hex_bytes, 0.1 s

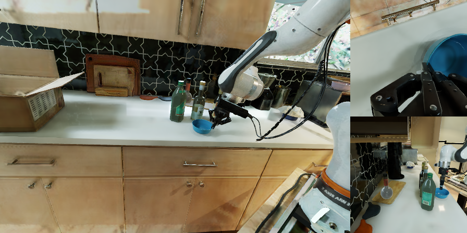R 249 403 747, -25 97 6, -95 -26 19, 3. Camera 445, 5 44 90, 99 -10 0

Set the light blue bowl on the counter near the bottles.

7FB8057FF800800800FEA
